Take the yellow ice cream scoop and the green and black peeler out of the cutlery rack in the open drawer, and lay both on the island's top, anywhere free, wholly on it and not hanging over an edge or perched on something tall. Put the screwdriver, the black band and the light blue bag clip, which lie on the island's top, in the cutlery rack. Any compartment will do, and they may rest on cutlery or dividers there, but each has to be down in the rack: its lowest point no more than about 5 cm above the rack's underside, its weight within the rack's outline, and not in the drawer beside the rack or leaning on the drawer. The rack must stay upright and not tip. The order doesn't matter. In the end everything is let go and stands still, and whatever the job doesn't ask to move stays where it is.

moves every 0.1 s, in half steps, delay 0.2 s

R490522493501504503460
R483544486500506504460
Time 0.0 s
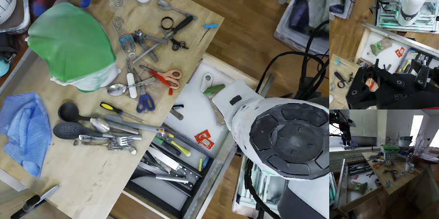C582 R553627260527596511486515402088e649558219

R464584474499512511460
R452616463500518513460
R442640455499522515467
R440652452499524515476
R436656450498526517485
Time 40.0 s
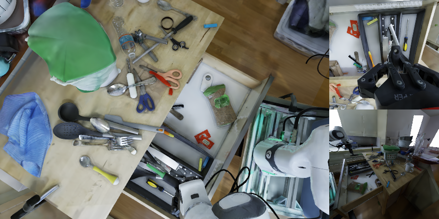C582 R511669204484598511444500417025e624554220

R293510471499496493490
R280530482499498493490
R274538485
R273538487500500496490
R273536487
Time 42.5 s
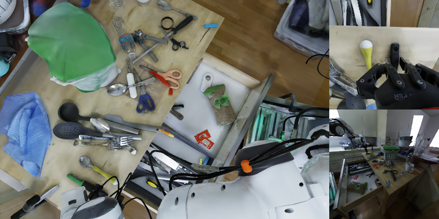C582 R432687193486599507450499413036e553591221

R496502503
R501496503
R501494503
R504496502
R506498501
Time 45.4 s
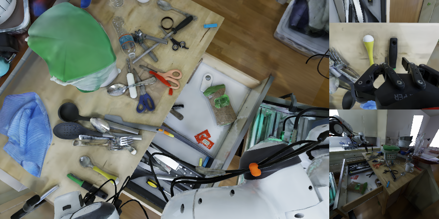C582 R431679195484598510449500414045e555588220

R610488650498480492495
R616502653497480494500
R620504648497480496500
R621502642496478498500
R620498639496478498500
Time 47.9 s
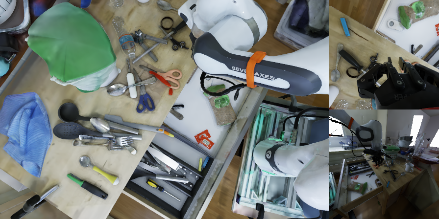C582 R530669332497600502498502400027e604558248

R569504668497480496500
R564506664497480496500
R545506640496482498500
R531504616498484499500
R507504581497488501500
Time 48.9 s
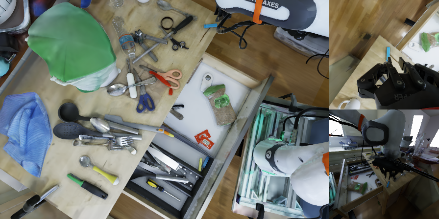C582 R553670368501600500512500401027e600566265

R484498521
R488498518
R493498512
R497498505
hold
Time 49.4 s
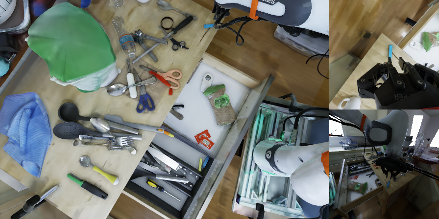C582 R550670371500600499514499401027e599568267

R502498496
R502498496
R502498496
R502498496
R502498496
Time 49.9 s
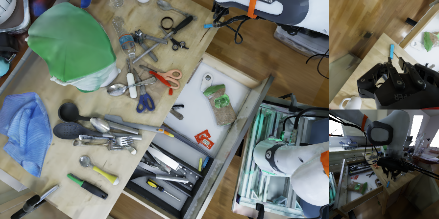C582 R550670372500600499514499401027e598568268

R502498496
R502498496
R502498496
R502498496
R502498496
R502498496
R502498496
R502498496
R502500496
R502502496
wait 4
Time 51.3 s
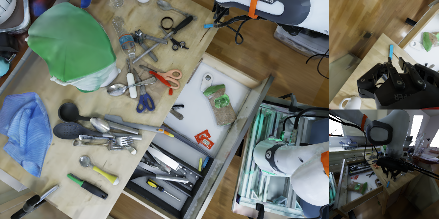C582 R550670371500600499514499401027e599568268

hold
R501522503502502501500
R501546503502504501500
R503566504502506501500
R501576507503506499500
R499578511
R495576513
R493562512
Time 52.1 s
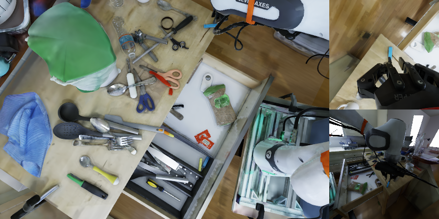C582 R552677370500600499513499401027e598569268

R492550514
R492540514
R491536513
R491528513
R491522513
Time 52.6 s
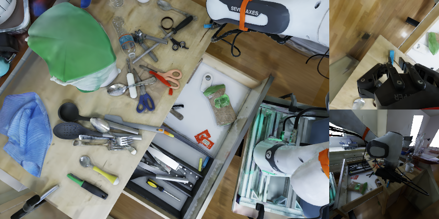C582 R552686370500600499512499401027e597571271

R491516513
R491512513
R492512511
R493512510
R494508508
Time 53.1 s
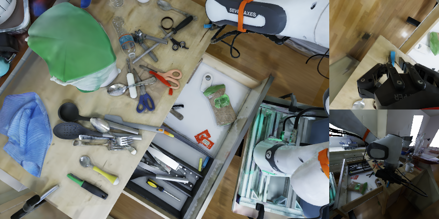C582 R552688370500600499512499401027e596572271

R494504506
R494500506
R495496504
R498496504
hold
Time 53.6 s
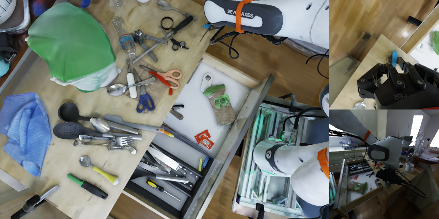C582 R551690371500600500511500401027e595573272

hold
hold
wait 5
R503500499498500499472
R503500499498500499472
R502500501500500500475
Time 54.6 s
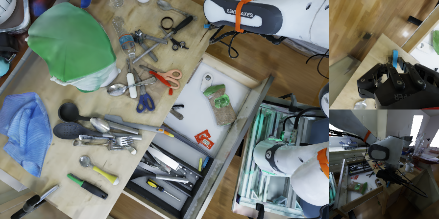C582 R551689371500600500511500401026e595573273

R502500501500500500484
R500500500500500500489
R500500500500500500489
R500500500500500500489
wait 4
R500476500
R500452500
R500418500
R502390496
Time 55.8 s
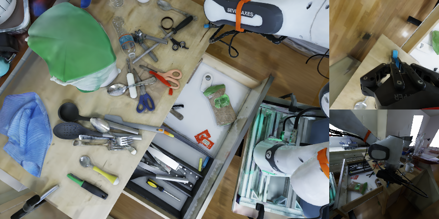C582 R551689371500600500511500401011e595573273

R504390493
R507402490
R509436491
R511468492
R511490492
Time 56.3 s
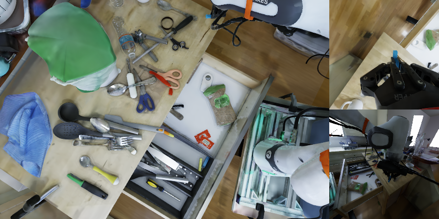C582 R549673372499600499511499401011e598569269

R512498495
R512498495
R512498495
R509498496
R507498495
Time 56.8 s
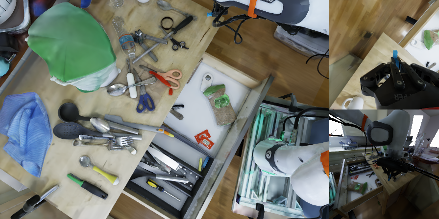C582 R550670372499600499511499401011e598568268

R506498494
R504498493
R503496495
R500496496
hold
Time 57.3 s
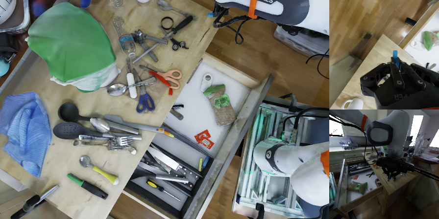C582 R551670372500600499511499401011e599568268

hold
hold
R496502503
R496502503
R498502504
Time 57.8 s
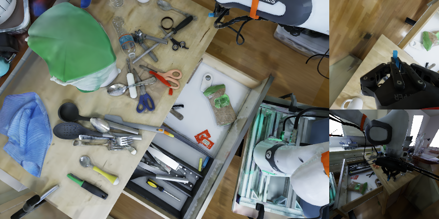C582 R551670371500600499511499401011e599568267

R498502504
R500502504
R498502504
R498502504
R498502504
R498502504
R498502504
R493502478
R488500450500504500490
R480498403500510500490
R476492362500514500490
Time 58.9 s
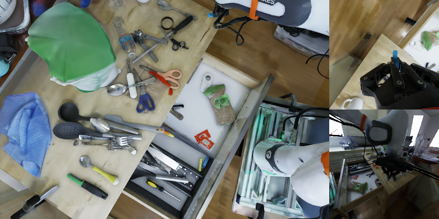C582 R551670371500600500511500401011e599568267

R475484330502516501490
R476480312501516503490
R481480303501516503490
R483480303501518503490
R486484306502518501490
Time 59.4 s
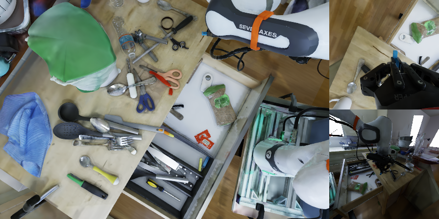C582 R543670348501600499502499400011e603561254

R485484308504518502490
R486486311504518502490
R485486313504518502490
R485486317504520500490
R486486320504520502490
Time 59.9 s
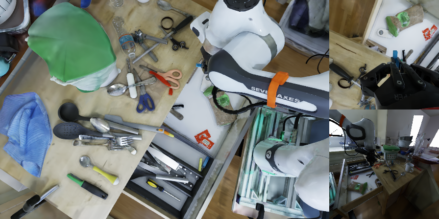C582 R537669313500600498490498401011e614554237

R483488321504520502490
R482488322501520503490
R480492321501520503490
R477496322499522502490
R476518328499522502490
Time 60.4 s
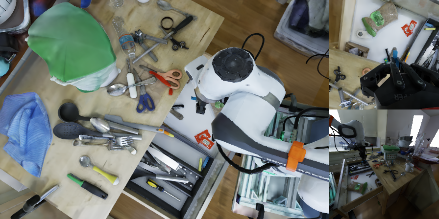C582 R532667283501600500480500402011e623553224

R473538334499524502490
R470574352499524502490
R468602369499524502490
R466632393498522499490
R462654409495522497490
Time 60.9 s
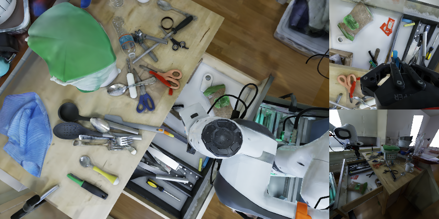C582 R525673248499600502466501406011e627554217

R459668424493522496490
R455676431493520496490
R460668442493518496490
R463658451493516496490
R468642467491512495490
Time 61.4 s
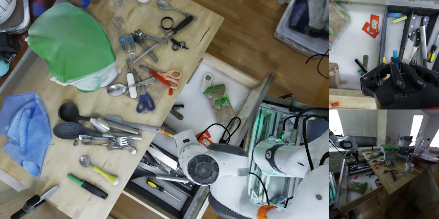C582 R520698233498600503455502411011e607555225

R472632480493508496490
R477618492495504497490
R481608497
R483584498
R483562498
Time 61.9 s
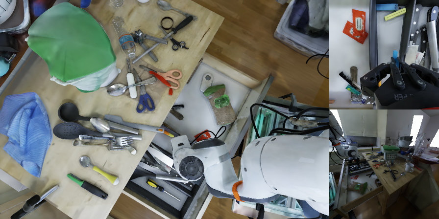C582 R518722228499600501450500413011e583564237

R484546500
R486538501
R487526502
R489518503
R489512503
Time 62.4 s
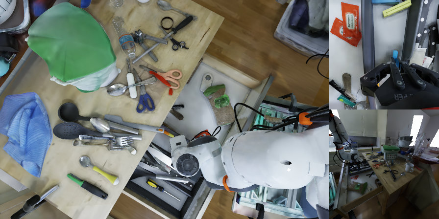C582 R517732227499600500450499413011e573570239

R490508506
R491506504501502498514
R494506503501502498512
R496504503501500498512
hold
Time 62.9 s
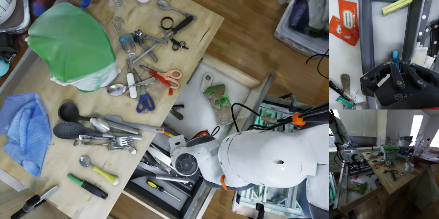C582 R516733227499600500449499414015e571572239

hold
hold
R504498502
hold
hold
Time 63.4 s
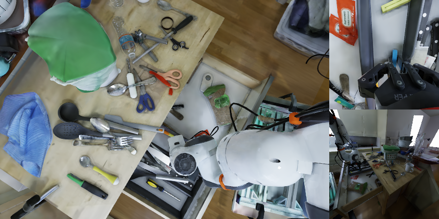C582 R516734227500600500449500414023e571572239

hold
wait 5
R500470500
R500444500
R503408504
R508380511
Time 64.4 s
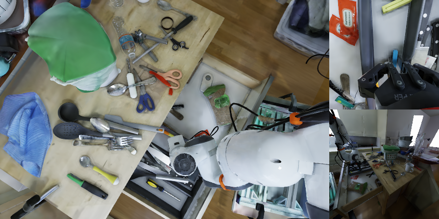C582 R516733227500600500450500414023e572571239

R527360535499508502540
R543352555499514502540
R564348580502520501540
R576346595502524501534
R581346603504528502526
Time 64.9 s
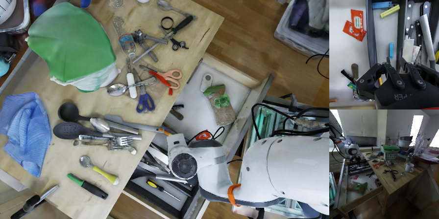C582 R515713230501600499444499417039e589561235

R581346603503528504517
R578350605503530504509
R572354607502532505500
R558370620500534504500
R546384629497534505500
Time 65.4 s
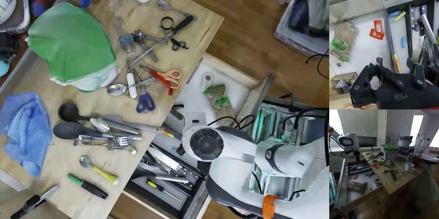C582 R525688246502600500431501428069e616553221

R522410646495534504500
R500432661496536503500
R477464674497534501500
R458490680496534500500
R444514681495534497500
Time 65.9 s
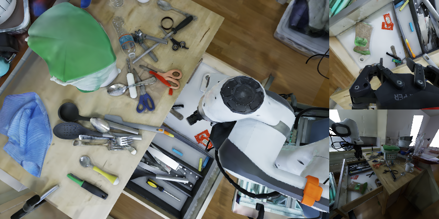C582 R533664273499600502414500448069e628554215

R434528682493534496500
R428534686493534496500
R424536688494534499500
R426536689494534499500
R427534690494532499500
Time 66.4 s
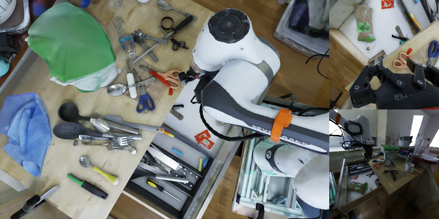C582 R526663304499600503405500468069e613554232

R427532690494532499500
R427530690496534500500
R426532692496534500500
R426532692496534500500
R429534687496532500500
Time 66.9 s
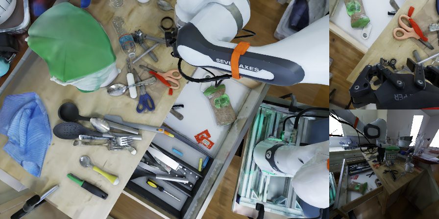C582 R516665336500600502401500488069e597563255

R432534681497530501500
R441532652497524501500
R449530625497520501500
R462524584497512501500
R472518553499506502500
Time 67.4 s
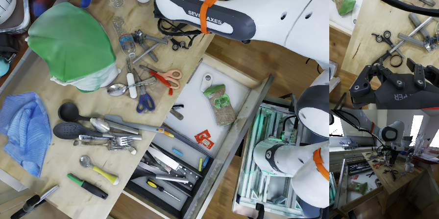C582 R508668363500600501400500506069e585578273

R480514533
R487510520
R491510513
R493510512
R495512509
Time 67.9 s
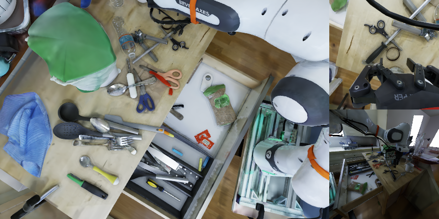C582 R504669372501600501401501511069e580589280

R496512507
R498508504
hold
hold
R501496498
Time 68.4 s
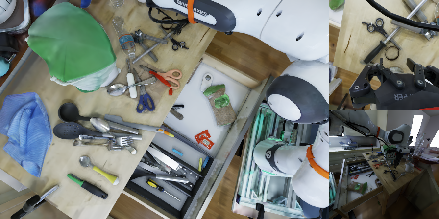C582 R503671373501600501401501511069e579591281

R502496496
R502498496
R500498496
R500498496
R502498496
R502498496
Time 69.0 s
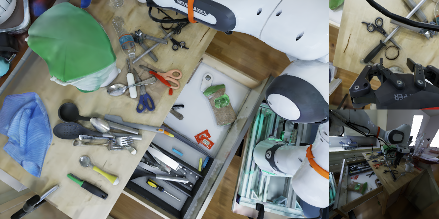C582 R503671373500600500401500512069e579592281

R502498496
R500522500500502500500
R498544504500506500500
R497564505500506500500
R494578508502506501500
R492582511502506501500
R491578509504506502500
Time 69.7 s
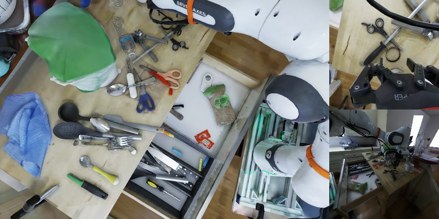C582 R503675373501600499401501512069e579593282

R491562509504506502500
R492548507504506502500
R492538507504506502500
R492534507504506502500
R492526507504504502500
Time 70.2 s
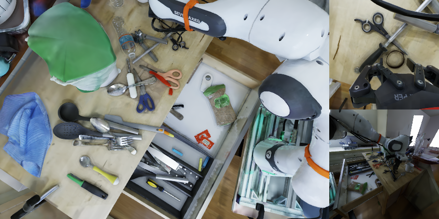C582 R503686373501600498401501513069e578596283

R492522507504504502500
R493516505504504502500
R493514505504504502500
R493514505504504502500
R493512505504504502500
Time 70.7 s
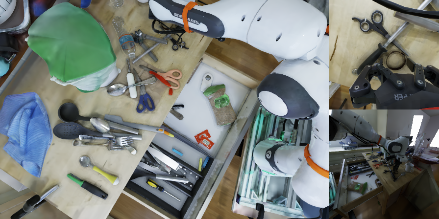C582 R503689373501600498401501513069e577597284

R494512503504504502500
R495508502
R497504501
hold
hold
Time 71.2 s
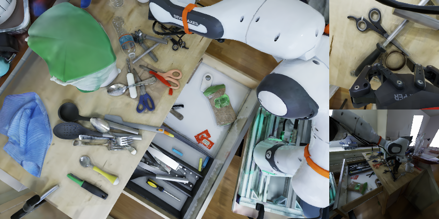C582 R502690374500600499401500514069e577597284

hold
hold
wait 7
R500498500501500498460
R500498500501500498460
R500498500500500500460
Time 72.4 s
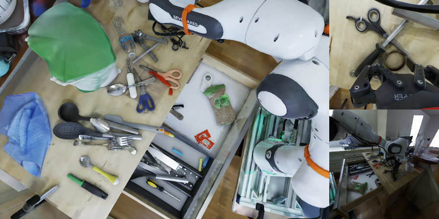C582 R502691374500600500401500515069e577597284

R502498501500500500460
R502498501500500500460
R502498501500500500460
R502498501500500500460
hold
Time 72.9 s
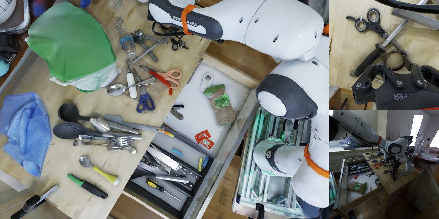C582 R502690374500600500401500515056e577597283

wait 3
R502476501
R502452501
R503418499
R502394496
R503398495
R503412495
R500450496
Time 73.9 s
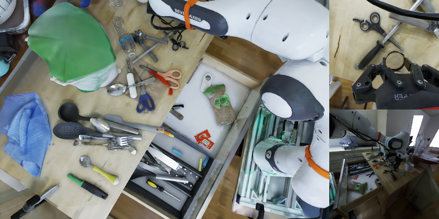C582 R502679375499600501401499515056e578594282

R500480496
hold
R497506496
R497506496
R496506498
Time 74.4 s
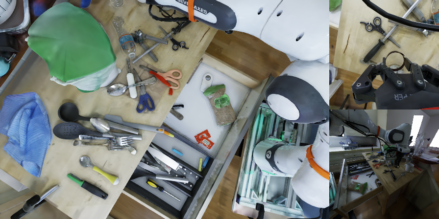C582 R502670374499600501401499515056e579592281

R496506500
R495506502
R495504502
R495502502
R496500500
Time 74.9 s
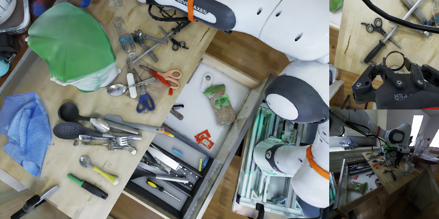C582 R503670374500600500401500515056e579592281

hold
hold
hold
hold
hold
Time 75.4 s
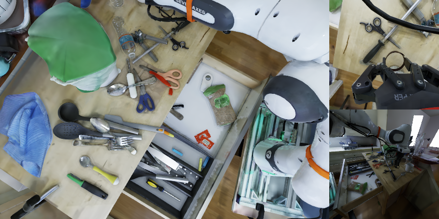C582 R502671374500600500401500515056e579592281

R509500475
R516498449500504500490
R531496403
R543490364500508500490
R559484330502510501490
R572482307502512501490
R583484295503514499490
R588488289503514499490
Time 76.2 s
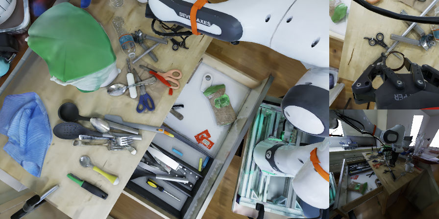C582 R503671359500600499402500517056e583581273

R590490290504512502490
R588494293504512502490
R586494297505512503490
R584494298505512503490
R580494300505512503490
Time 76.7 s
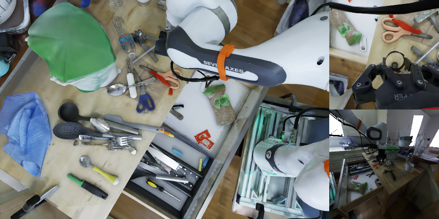C582 R513669327502600498403502524056e596562252

R579494302506512506490
R579496306506512506490
R579496311507512504490
R580498313507512504490
R578498317509512505490
